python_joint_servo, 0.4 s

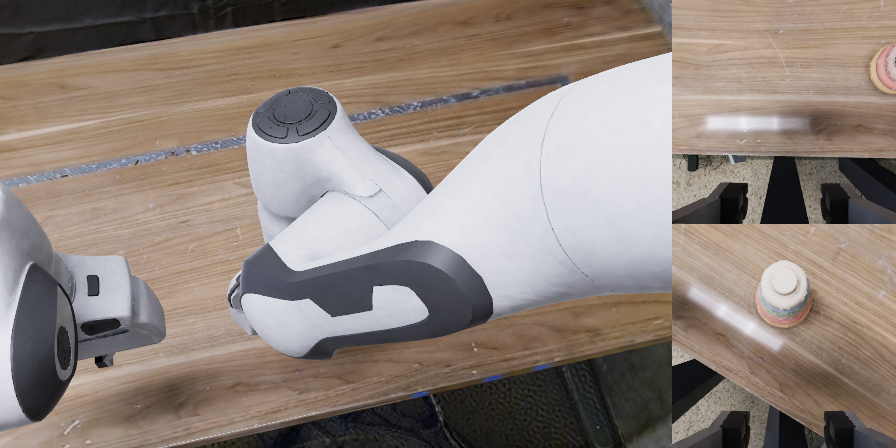R joints 22 -1 10 -144 -1 142 47, 382 -6 188, -2 -3 -100, 52 -85 1, 41. L joints -1 -24 2 -165 1 140 45, 342 253 209, -1 0 -100, 0 -100 0, 41. Camera 18 57 888, 53 -13 -84, -24 -97 0
right.servo_j([0.389, -0.017, 0.180, -2.519, -0.012, 2.470, 0.816])
right.gripper.move(0.041)
left.servo_j([-0.018, -0.416, 0.031, -2.871, 0.016, 2.451, 0.784])
left.gripper.move(0.041)

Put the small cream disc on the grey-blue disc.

right.servo_j([0.391, -0.092, 0.177, -2.606, 0.029, 2.513, 0.771])
right.gripper.move(0.042)
left.gripper.move(0.042)
